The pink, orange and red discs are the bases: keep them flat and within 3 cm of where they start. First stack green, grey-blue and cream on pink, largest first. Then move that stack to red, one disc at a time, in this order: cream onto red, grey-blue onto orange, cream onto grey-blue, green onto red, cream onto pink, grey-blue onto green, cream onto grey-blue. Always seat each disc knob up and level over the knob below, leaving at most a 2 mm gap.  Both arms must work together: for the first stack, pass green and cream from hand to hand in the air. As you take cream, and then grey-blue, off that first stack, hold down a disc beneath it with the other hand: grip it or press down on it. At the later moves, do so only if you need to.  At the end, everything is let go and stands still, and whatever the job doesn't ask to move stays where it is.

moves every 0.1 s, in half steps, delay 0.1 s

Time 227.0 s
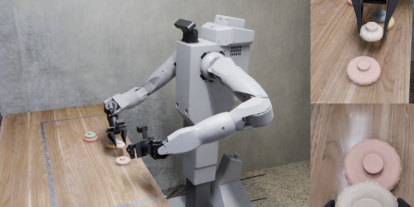C519 R457700659530574440410501456049e476681792 L478679617446534577582500557089e610629588 E500538

R503508467
R509504469
R509500473
R503502484
R498506490
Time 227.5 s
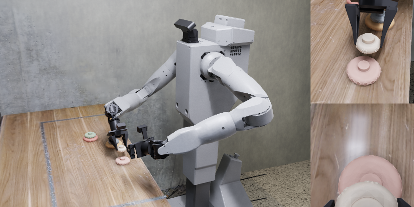C519 R458702653530574440410501456049e477682786 L478679617446534577582500557089e610629588 E500538

R498508495
R500510494
R503510493
R500508494
R500502496
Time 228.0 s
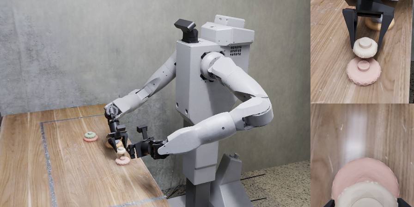C519 R458704651529574440410500457049e477683785 L478679617446534577582500557089e610629588 E500538

hold
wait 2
R505506489
R510514481
R516516477
R520516478
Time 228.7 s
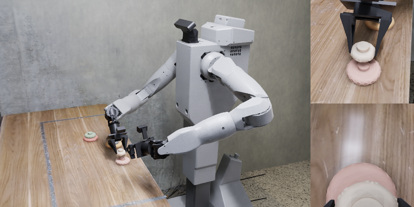C519 R458706649528574440410500457049e478683783 L478679617446534577582500557089e610629588 E500538

R512516488
R502518494
R500520500
R499520502
R504518502
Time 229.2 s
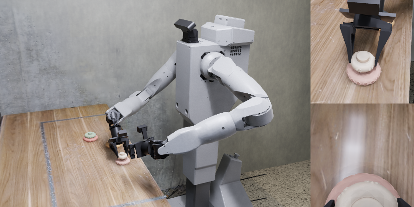C519 R460709646529574439410500457049e479684781 L478679617446534577582500557089e610629588 E500538

R504514502
R502508501500500500522
R500504500500500500522
R500502500500500500520
hold
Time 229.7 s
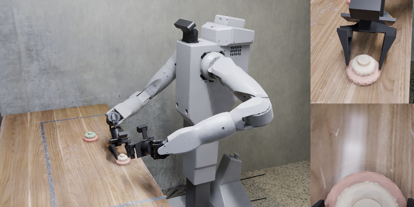C519 R460711646529574439410500457067e480685781 L478679617446534577582500557089e610629588 E500538

hold
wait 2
R498480506
R495458513
R482446542
R469440569
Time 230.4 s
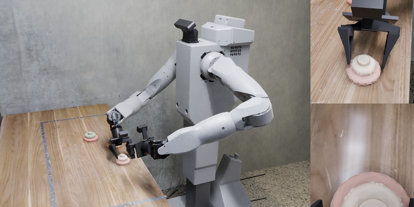C519 R462709648530574440410501456068e479684782 L478679617446534577582500557089e610629588 E500538

R453458585
R454480583
R467494579
R481498551
R485496552500500500508
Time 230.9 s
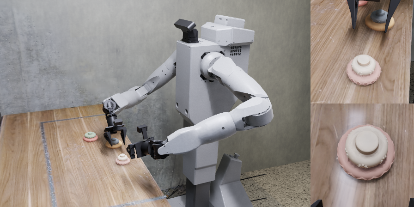C519 R452701665528575440410499457068e475681796 L478679617446534577582500557089e610629588 E500538

R479494561500500500508
R480492572501500498505
R477498555
R477498555502502501505
R478496562500498500505
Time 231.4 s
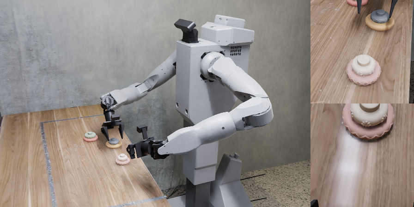C519 R447700677527575440409499458076e475679808 L478679617446534577582500557089e610629588 E500538

R480494574
R477498555
R477498555
R480496559
R482496564
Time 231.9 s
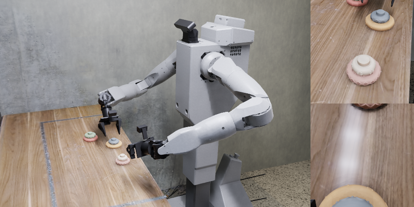C519 R442699690528575440410498457079e476676818 L478679617446534577582500557089e610629588 E500538

R478498556
R484504543
R492512534
R496514529
R496510524
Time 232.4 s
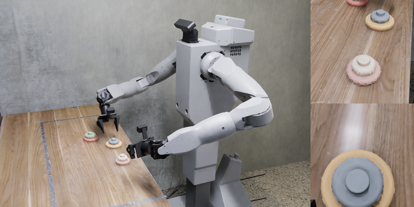C519 R439700700527575440410498457079e477674826 L478679617446534577582500557089e610629588 E500538

R497510512
R499510502
R503510497
R503514497
R505514493
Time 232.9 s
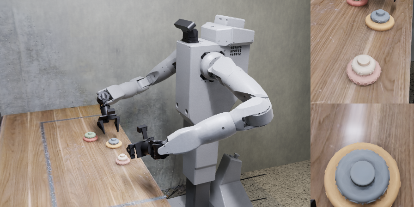C519 R439702702528575440410499457079e478674827 L478679617446534577582500557089e610629588 E500538

R505512493
R503508497
hold
hold
hold
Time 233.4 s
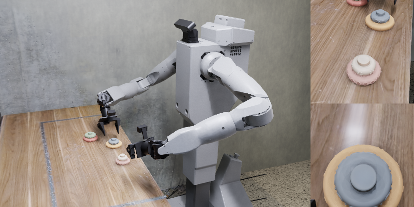C519 R439703701528575440410499457079e478675826 L478679617446534577582500557089e610629588 E500538

R507514490
R511528479
R519538471
R524538469
R518528473
R511520479
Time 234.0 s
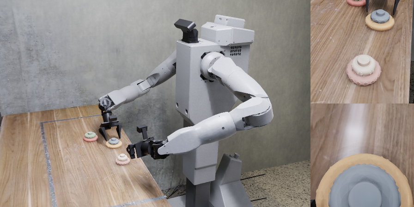C519 R442710696528575440410499457079e480678823 L478679617446534577582500557089e610629588 E500538

R505512487
R503508493
R503504499500500500460
R503502499500500500460
R500502500500500500460
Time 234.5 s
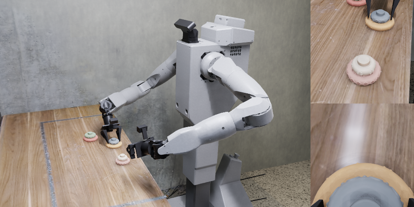C519 R443712694528575440410499457063e480679821 L478679617446534577582500557089e610629588 E500538

R500502500500500500460
R500502500500500500460
R500502500500500500460
R500484500
R499464502
R487446510
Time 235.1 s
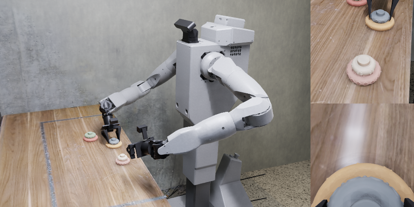C519 R443712694528575440410499457060e480679821 L478679617446534577582500557089e610629588 E500538

R480436517
R451442529
R433458539
R435472540
R436480544
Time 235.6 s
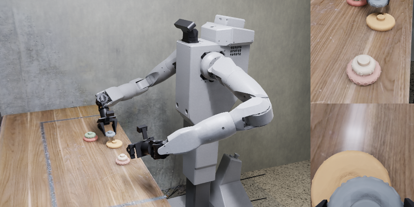C519 R436703699529575440410499456060e477675823 L478679617446534577582500557089e610629588 E500538

R436476544
R435472540
R431470540
R432472543
R435474542
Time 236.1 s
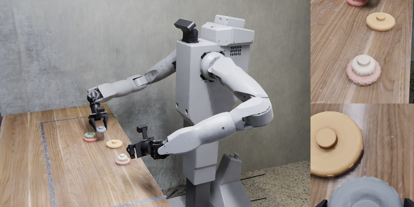C519 R422700709529575441410500456060e473670826 L478679617446534577582500557089e610629588 E500538

R433474541
R438474539
R445474533
R459478524
R467488516
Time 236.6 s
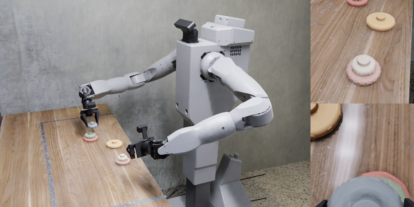C519 R409697718529575441410500456060e470665826 L478679617446534577582500557089e610629588 E500538

R470496514
R474498511
R482496506
R495498496
R501502492
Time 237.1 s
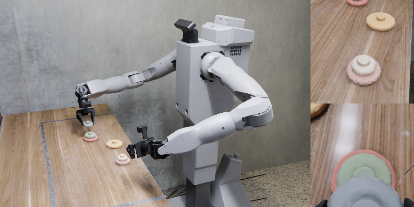C519 R402698722528575440409500458060e469664825 L478679617446534577582500557089e610629588 E500538

R504504491
R504508491
R504508491e496496500
R504506491e496494500
R502502496
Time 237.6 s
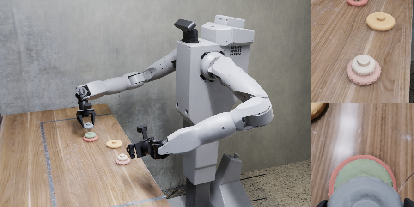C519 R404701719529575441410500457060e469665824 L478679617446534577582500557089e610629588 E500538

R494488498
R492484499
R494486500
R496488498
R496488498
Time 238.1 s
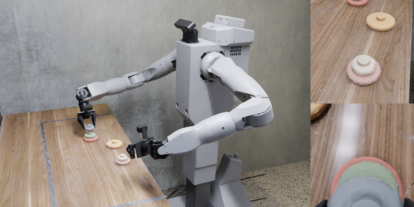C519 R404702719529575441410500456060e469664824 L478679617446534577582500557089e610629588 E500538

R496490498
R497494501
hold
hold
hold
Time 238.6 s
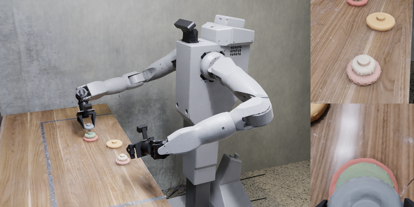C519 R404701719529575440410500456060e468664824 L478679617446534577582500557089e610629588 E500538

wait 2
R505510489
R512520477
R516524472
R519524471
R512526481
R508526492
R505528498
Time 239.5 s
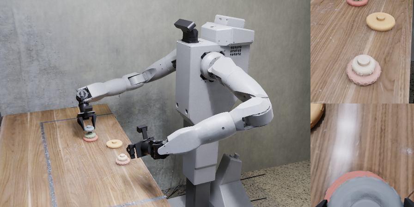C519 R405702714528574439410498457060e468665822 L478679617446534577582500557089e610629588 E500538

R503526499
R503524497
R506520496
R505514498501500498519
R505512498501500498519
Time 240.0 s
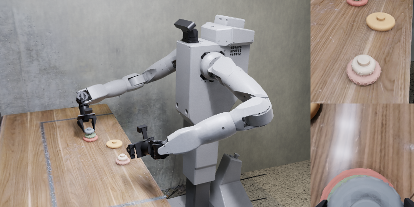C519 R405706715528574439410499457060e469666821 L478679617446534577582500557089e610629588 E500538

R505510498503500499518
R505510498
R505510498
R503506497
R503504499
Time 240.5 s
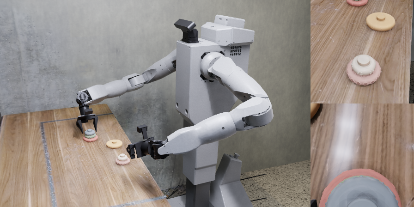C519 R405706714528574440410499457077e469667821 L478679617446534577582500557089e610629588 E500538

R500482506
R495460511
R507448499
R519446482
R532456459
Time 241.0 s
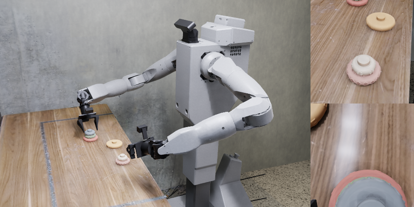C519 R407703715529575441410502457077e469666822 L478679617446534577582500557089e610629588 E500538

R542476446
R549492440
R553496436
R555498436
R554500438
